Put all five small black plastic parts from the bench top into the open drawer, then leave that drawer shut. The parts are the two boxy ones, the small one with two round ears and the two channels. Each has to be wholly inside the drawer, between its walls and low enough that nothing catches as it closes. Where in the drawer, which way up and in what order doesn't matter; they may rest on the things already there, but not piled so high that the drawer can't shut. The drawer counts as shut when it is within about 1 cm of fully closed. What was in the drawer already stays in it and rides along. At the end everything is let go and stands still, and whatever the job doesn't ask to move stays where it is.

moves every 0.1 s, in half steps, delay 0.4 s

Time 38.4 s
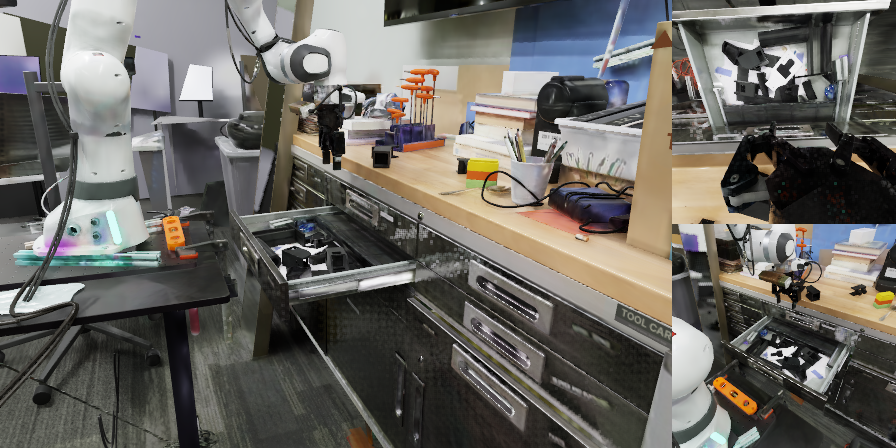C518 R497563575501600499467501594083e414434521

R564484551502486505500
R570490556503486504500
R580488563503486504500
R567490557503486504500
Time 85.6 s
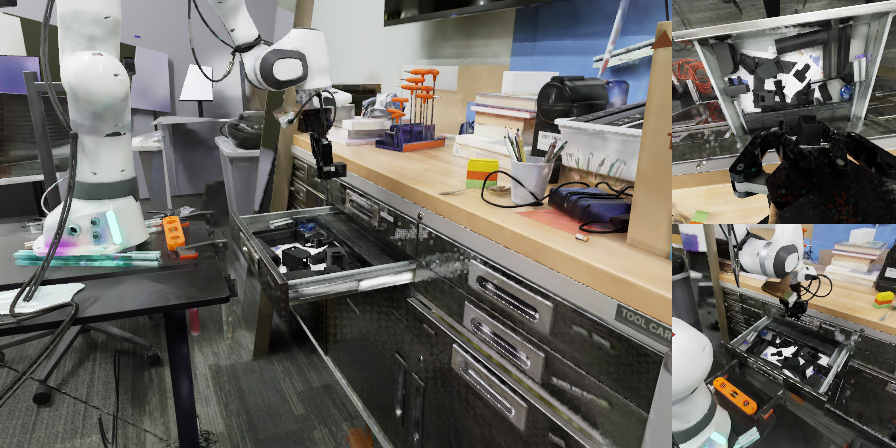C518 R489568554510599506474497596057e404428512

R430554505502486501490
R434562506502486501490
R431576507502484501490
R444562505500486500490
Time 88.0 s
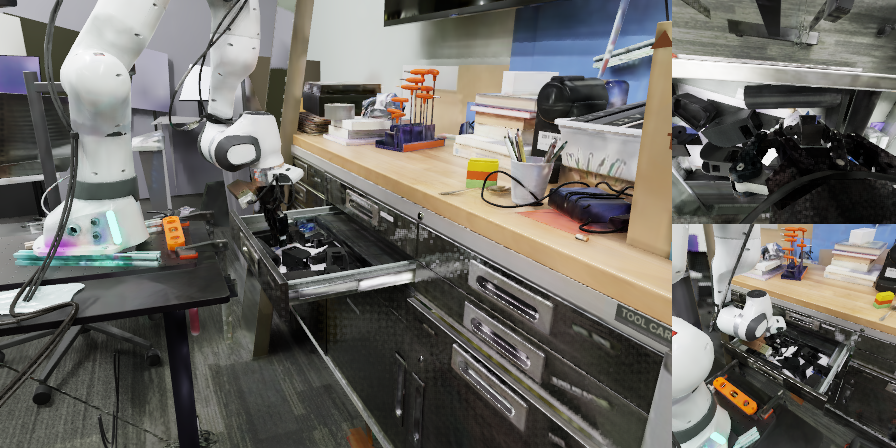C518 R461614558510599508457497590057e429449534

R487500491
R488498494
R488496494
R488496494
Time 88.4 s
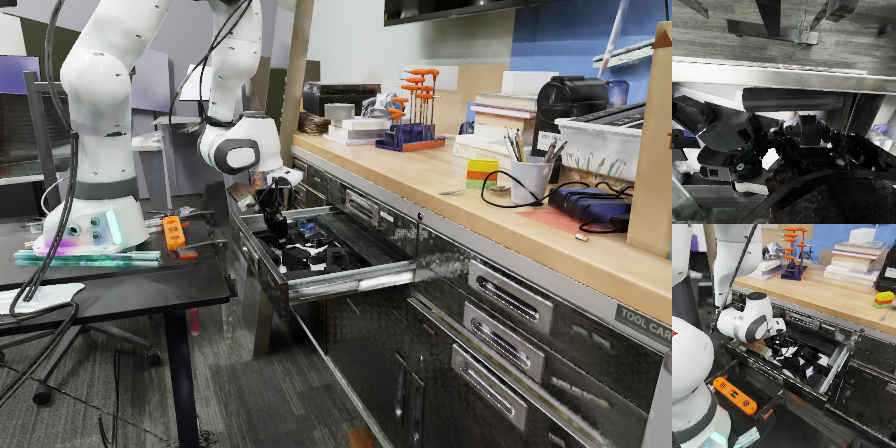C518 R460615558510599508457497590057e430451534

R488496494502494501515
R488498492499496502515
R491498491499498502515
R494498495500498500510
R494496499
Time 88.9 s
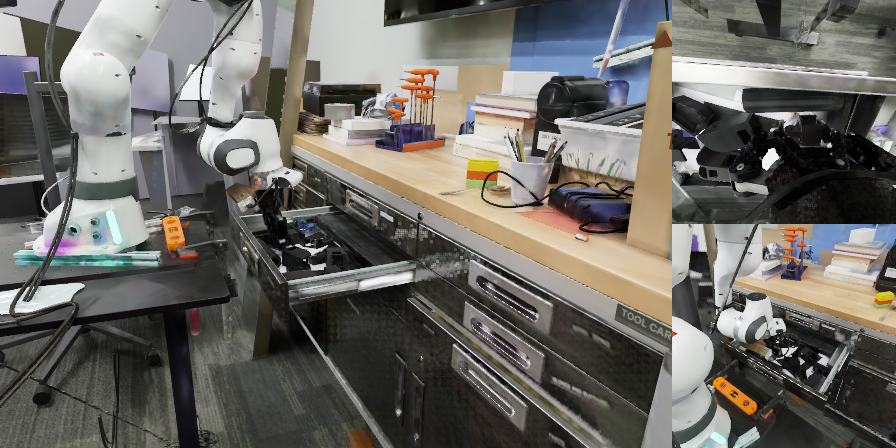C518 R460615558509599509456496590057e431451534

R496496500
hold
hold
R502496501
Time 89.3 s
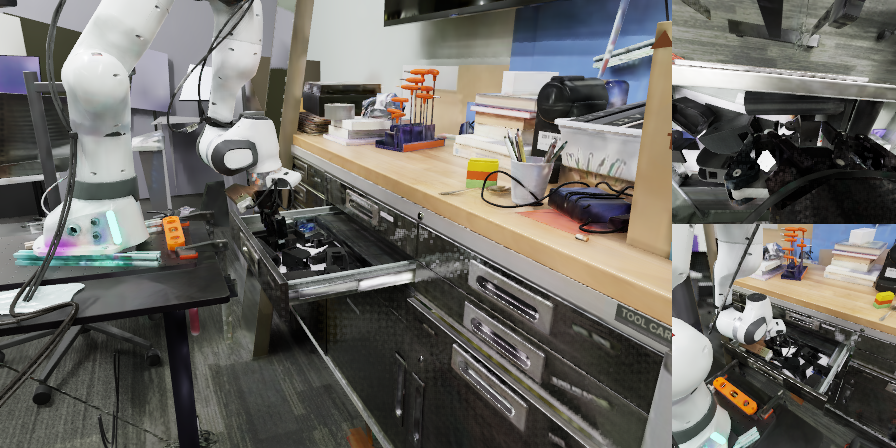C518 R459616557509599509455496589072e431451533

R502496501
hold
hold
hold
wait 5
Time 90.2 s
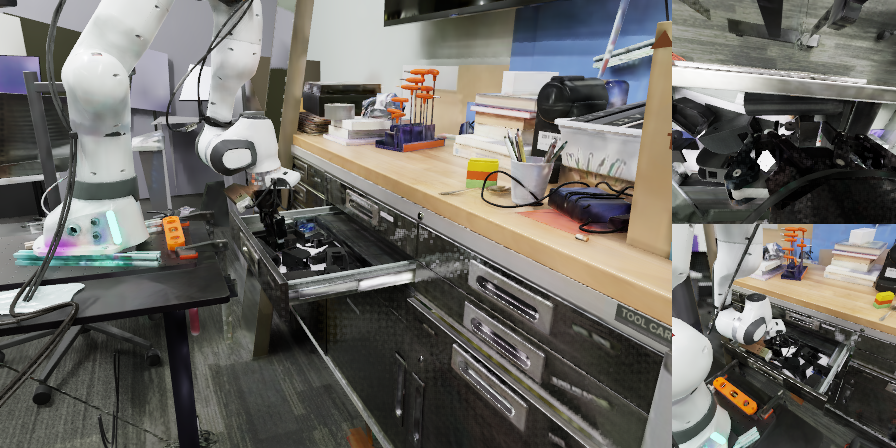C518 R459615557509599509455496589072e431450533

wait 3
R500478500
R500456500
R499416497
R496384495
R478370473496502507500
R459366448495504509500
R444398426490506515500
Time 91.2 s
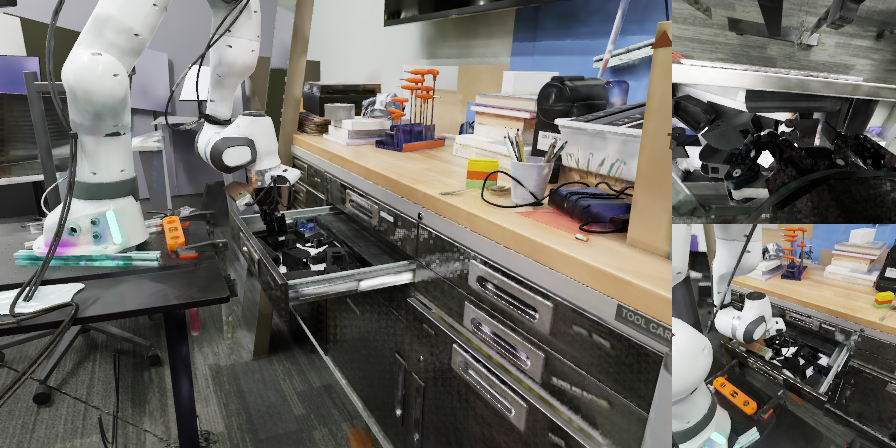C518 R459612558510599510455496589072e427446530

R434430414487506520500
R434456414485506524500
R438478414485504526460
R443490414485504526460
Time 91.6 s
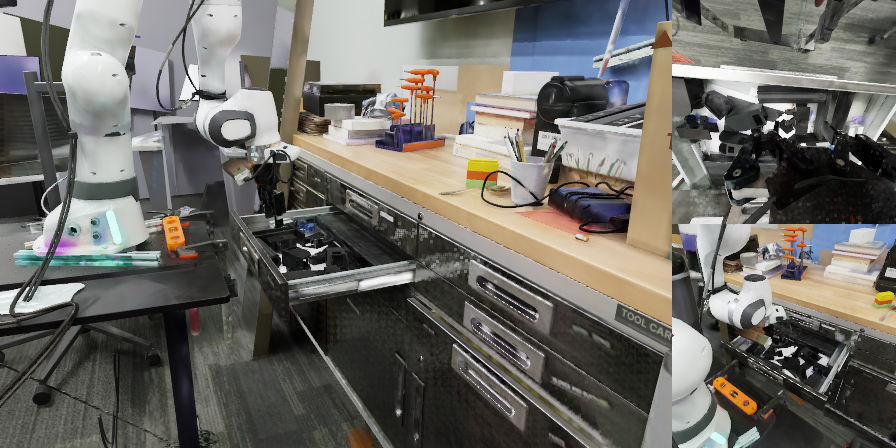C518 R457595553506600507456496590072e413434521

R449496415485504526460
R452510419486504522460
R455522421488502519460
R465524437490500515460
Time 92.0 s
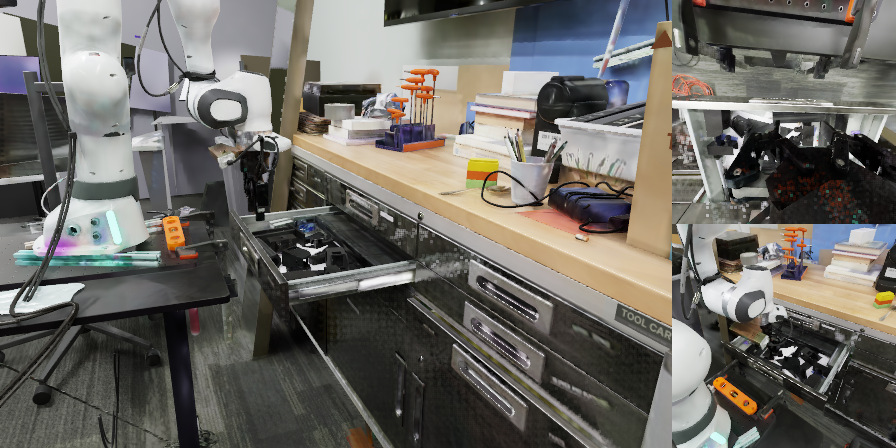C518 R446590540493600500460497592060e402428513

R476548454493500510467
R487572469495498506476
R497568480496498503485
R505582487499498502494
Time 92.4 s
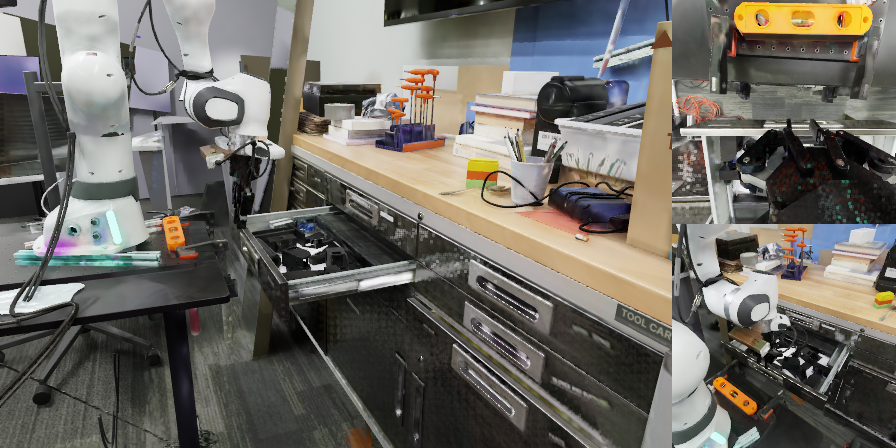C518 R438592529483598494463499593024e402427511

R511588492
R536572505502498496500
R556554518502498492500
R575538529505498487500
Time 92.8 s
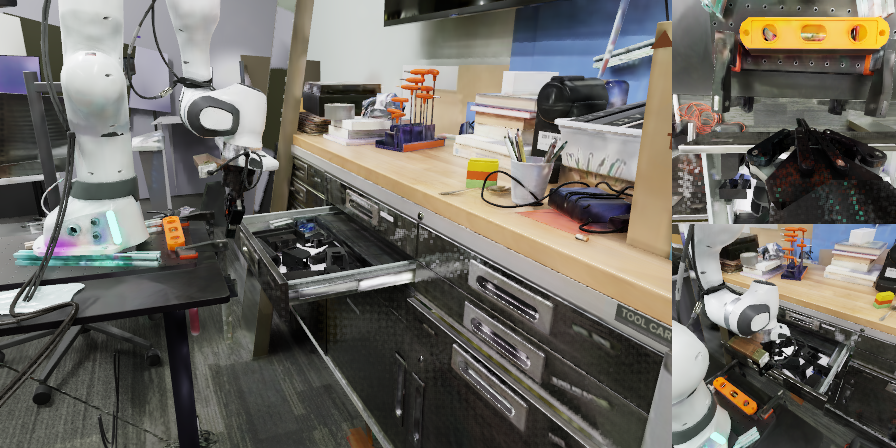C518 R434599525481598493463500593000e409430513

R584526534506498483500
R594520537508498480500
R599518539508498480500
R591520538507498481500
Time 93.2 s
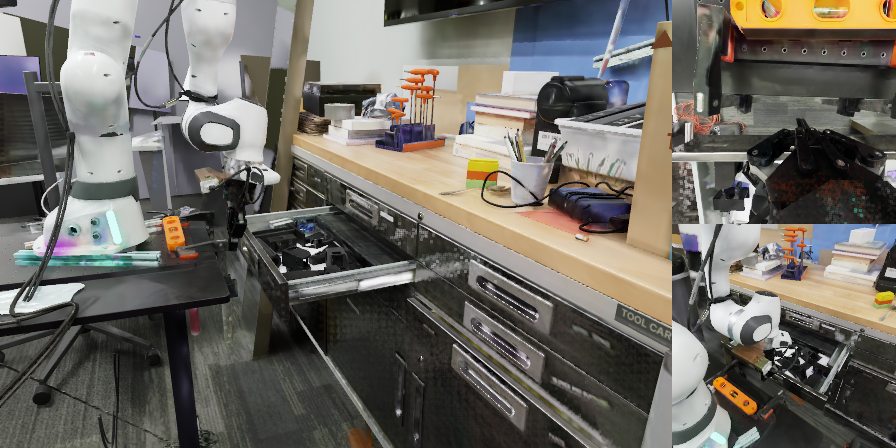C518 R438605526484598494463500593000e418435517

R606520543509498478500
R621518549511498474500
R630518553512498472500
R611518546510500476500
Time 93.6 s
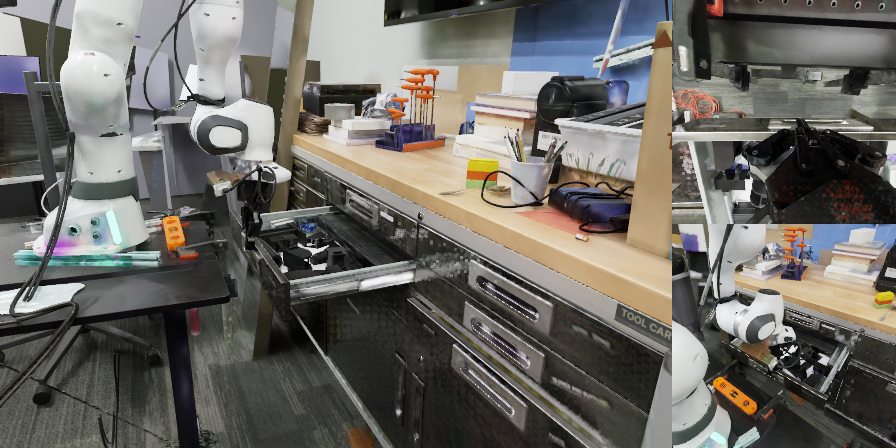C518 R447606529491600497463500593000e420437518

R611518546510500476500
R614518545510500476500
R619518548511500474500
R602518541509498478500
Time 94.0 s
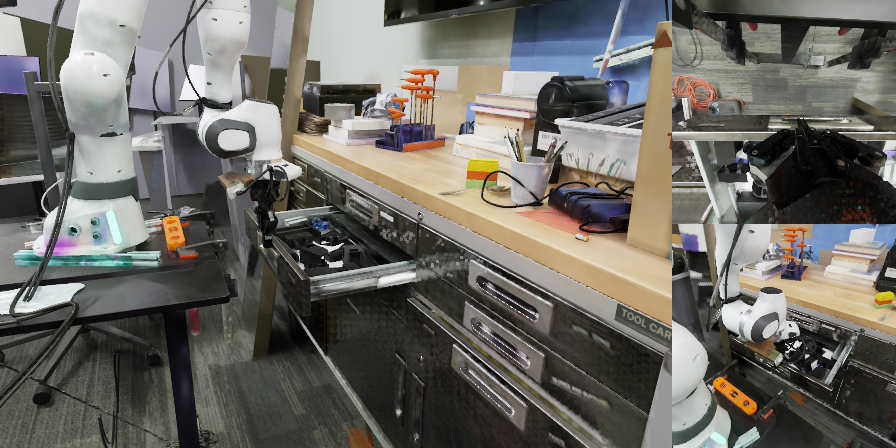C518 R458606534501600501462500593000e423439519

R608518544509498478500
R611516546510498476500
R619516548509498473500
R602516541509498478500
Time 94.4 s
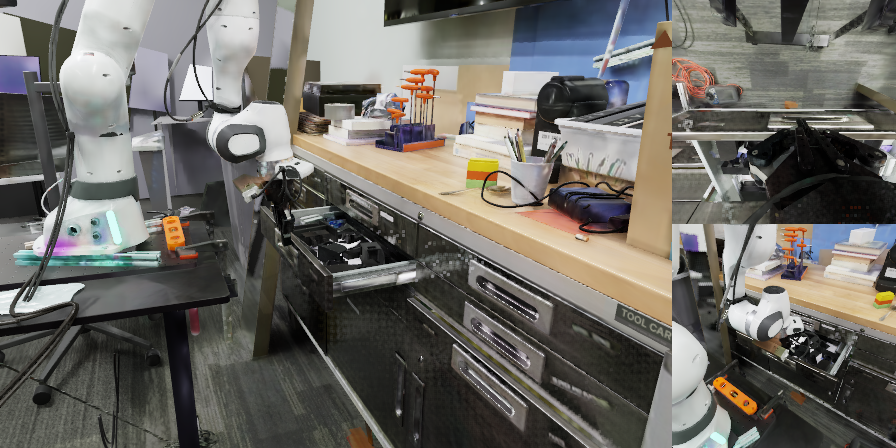C518 R471606539511599505462500593000e428442521

R608516544510500476500
R611516546511500474500
R619516548510498471500
R602518541509498478500
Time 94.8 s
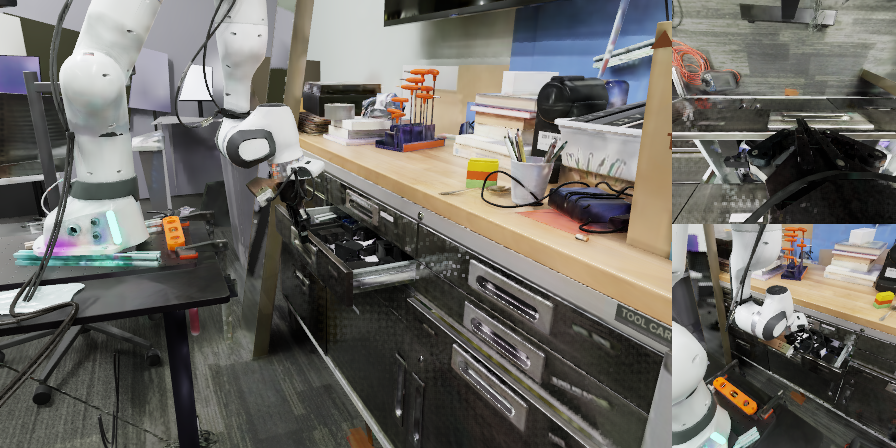C518 R482606544520598509462500593000e432446522

R608516544509498478500
R606516543509498478500
R604516542507498477500
R599516539507498477500
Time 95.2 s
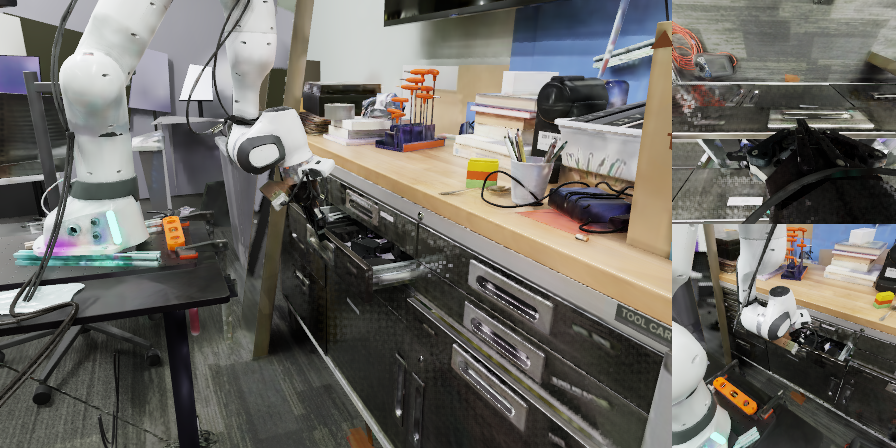C518 R493606549530595512462500593000e436451524

R589516537507498481500
R578516531506498483500
R567516528506498485500
R554516521504498488500
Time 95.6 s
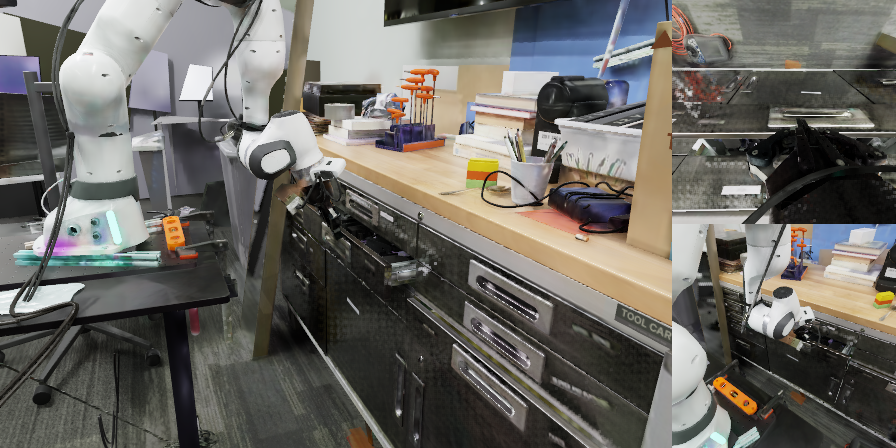C518 R504606553537592515463499593000e439455525

R546516519503498490500
R543516517502498492500
R543516517502498492500
R543516517502498492500
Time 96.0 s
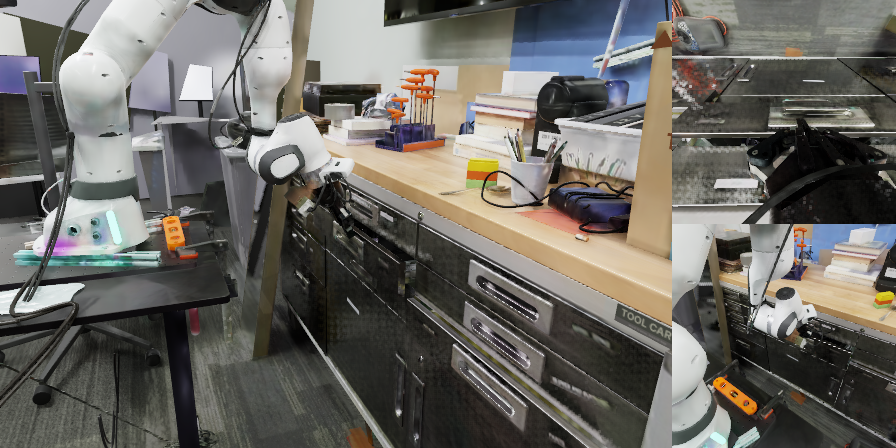C518 R511606556541589517463499593000e441458526

R545516518501498494500
R541516517501498494500
R536516514501498494500
R529516513
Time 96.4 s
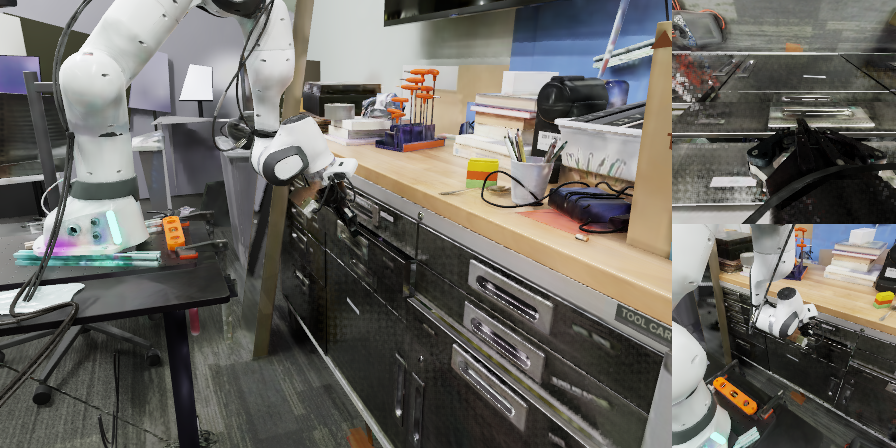C518 R513606557542589518463499593000e442459526

R526516511
R524516510
R524516510
R522516509
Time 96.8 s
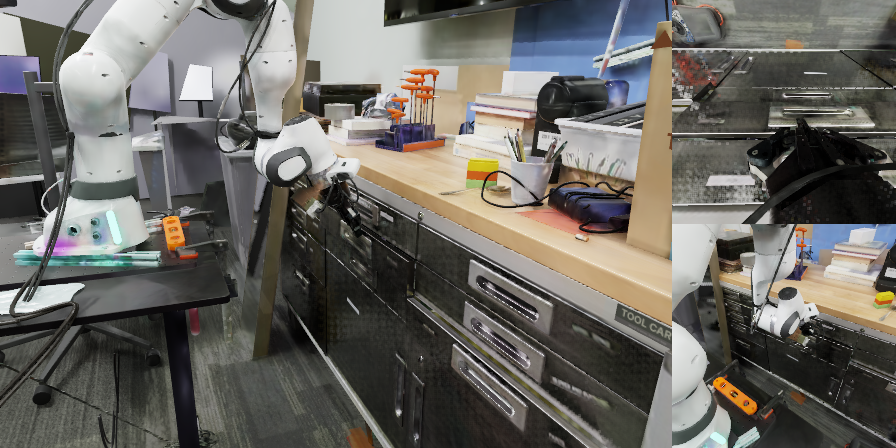C518 R515606558543588518463499593000e443460526

R515516506
R505516503
R496516498
R495516497
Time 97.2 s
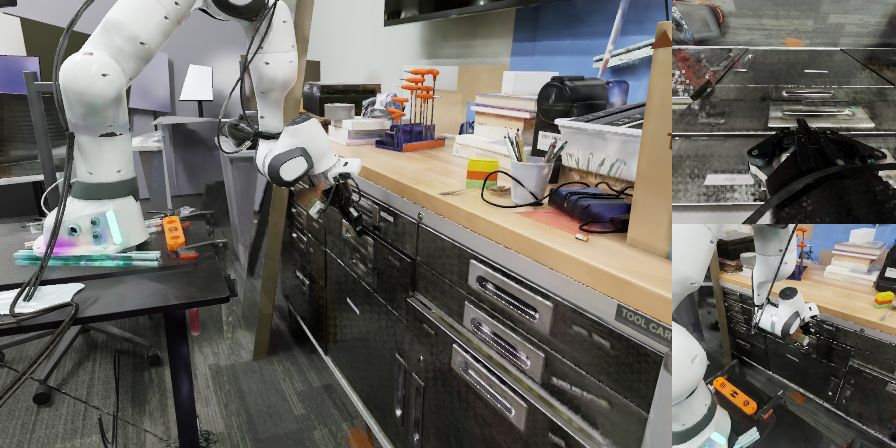C518 R518606559545588519462500593000e443461527

R495516497
R495516497
R495516497
R495516497
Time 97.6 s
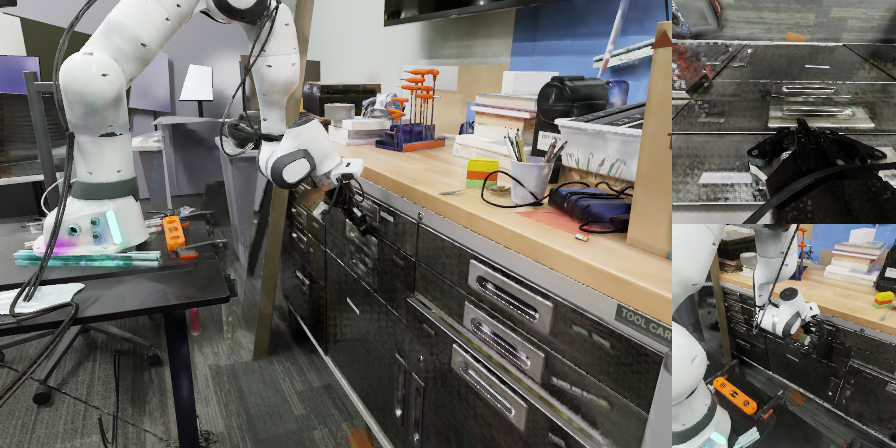C518 R519606559546587519462500592000e444463527

R495516497
R495516497
R495516497
R469508486
R443498475
R409474462496500507540
R382444450495500513540
R375404450491500522540
R401402461493500519540
R401382461489500526540
R403388461488500528540
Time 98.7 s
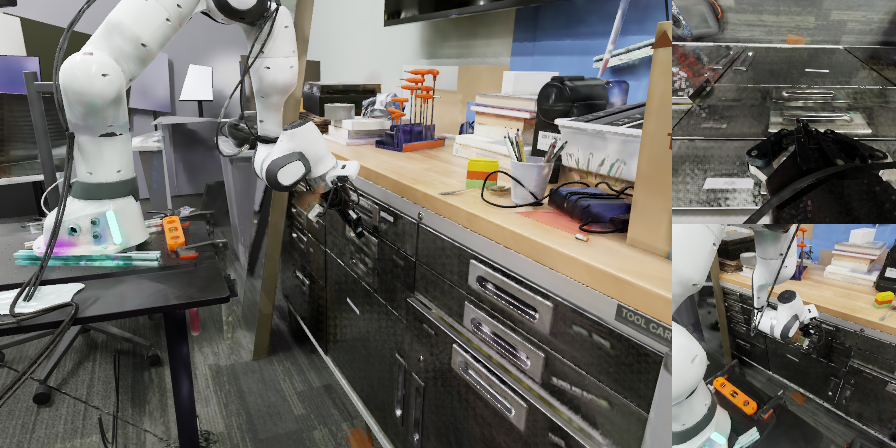C518 R513608557545587518462500592011e442460526

R403394461489500530540
R416418466491502522539
R430444471494502517530
R439468473495502511522
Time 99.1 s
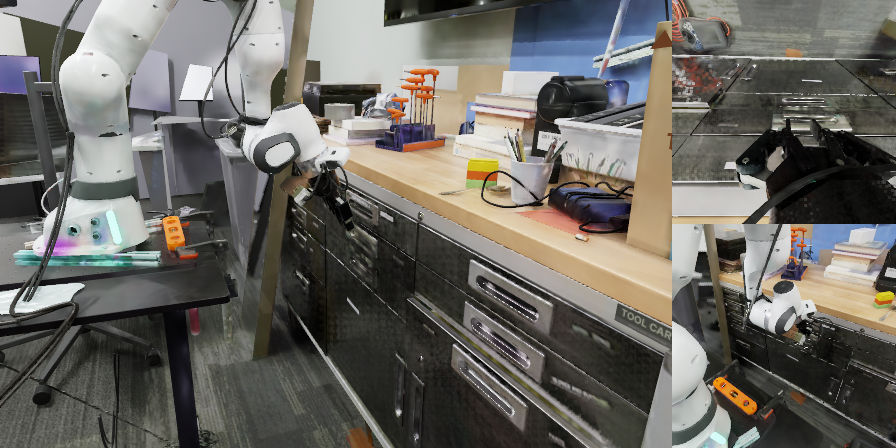C518 R506598554539591516461500592040e435450523

R447484477495502509513
R453490478495502509505
R456490480498502508500
R465484484499502506500
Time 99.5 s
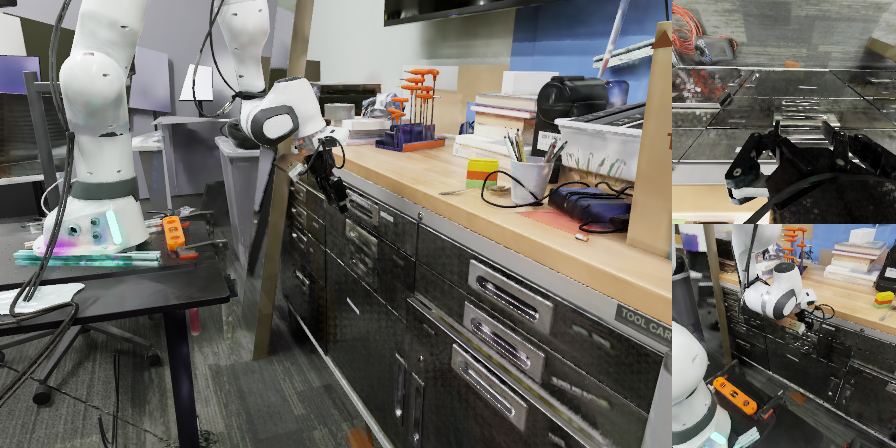C518 R501587552532594514461500592078e424439519

R478480491
R489482495
R498488499
R502496501
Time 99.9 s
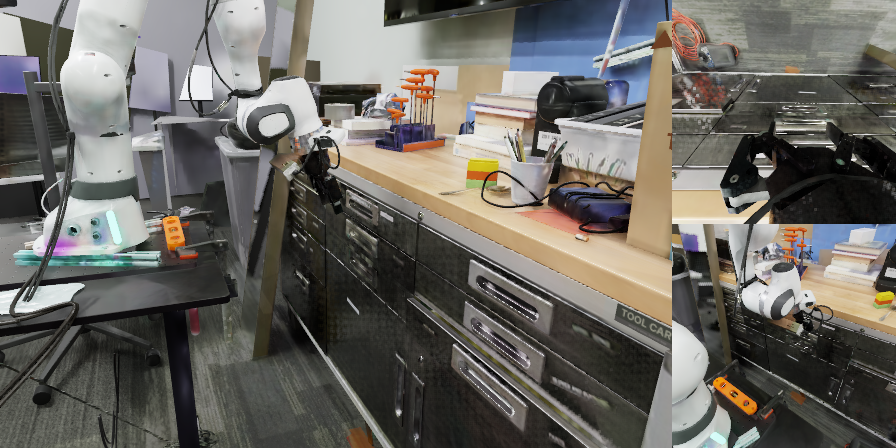C518 R496588550529595512462500592083e422438519

R504502502
R504506502
R504506505
R504506505
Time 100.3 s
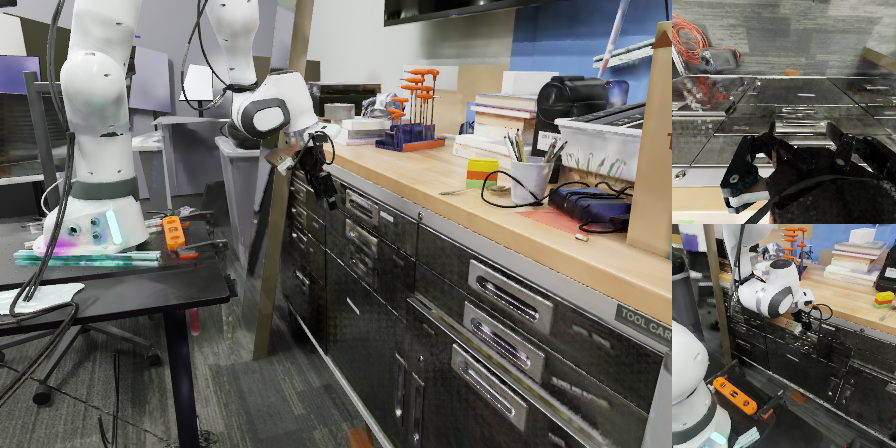C518 R495585549528595512462500593083e419436517

R504506505
R504506505
R505506503
R504506502
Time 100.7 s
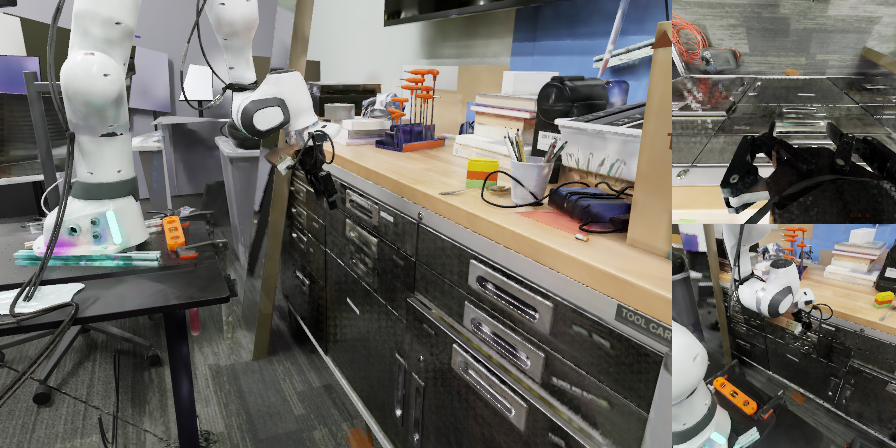C518 R495585549529595512462500593083e419435517

R505506503
R505504503
R505502503
R504500502
hold
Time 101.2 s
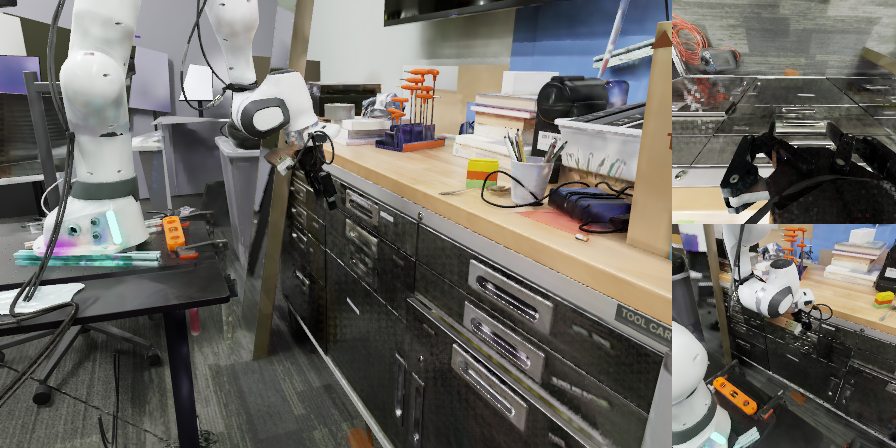C518 R494586549528595512462499593083e419436517

hold
hold
hold
hold
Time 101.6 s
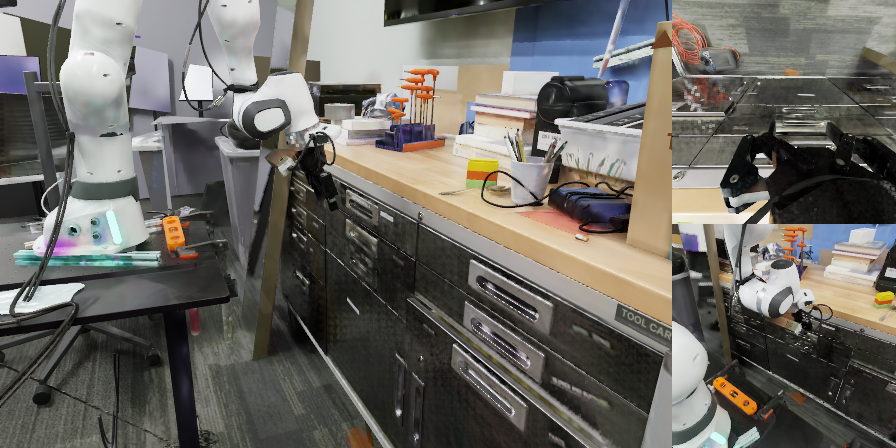C518 R495586549528595512462499593083e420436517

hold
hold
hold
hold
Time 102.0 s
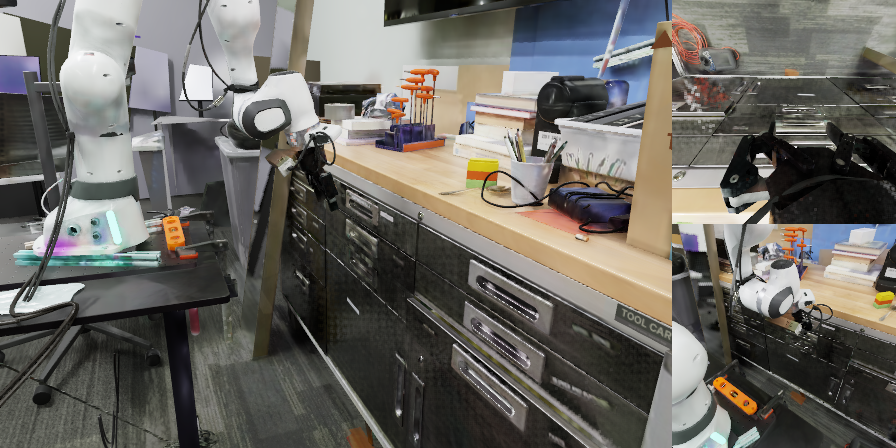C518 R495586549528595512462499593083e420436517

hold
hold
hold
hold
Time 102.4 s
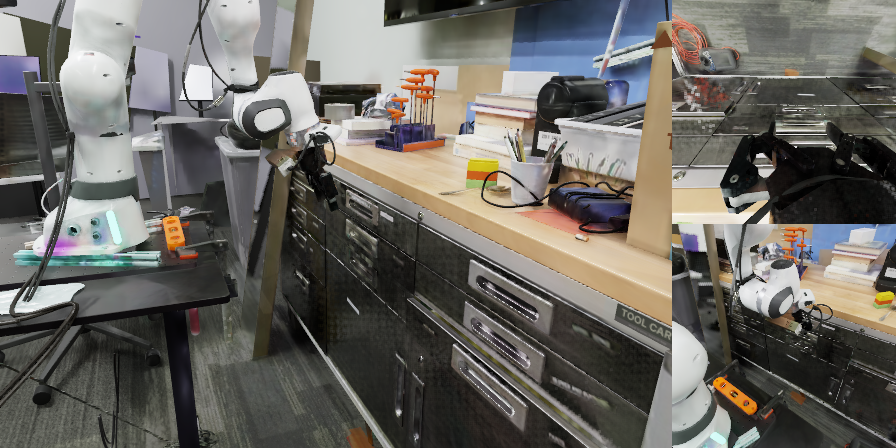C518 R495586549528595512462499593083e420436517

hold
hold
hold
hold
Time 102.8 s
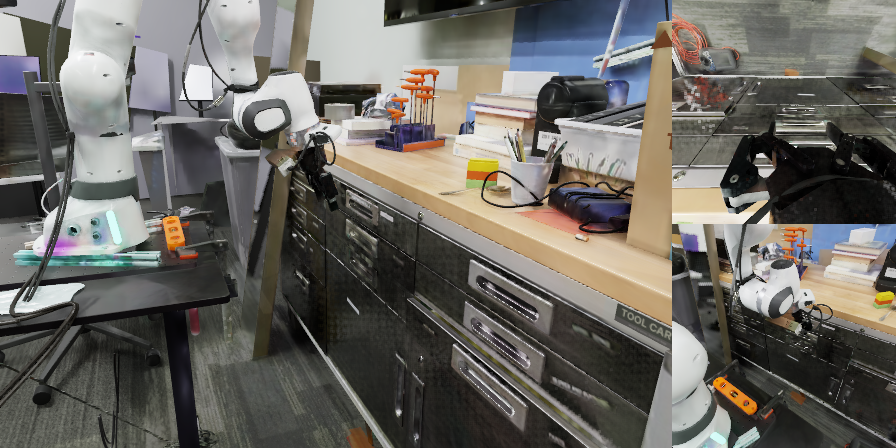C518 R495586549528595512462499593083e420436517

done
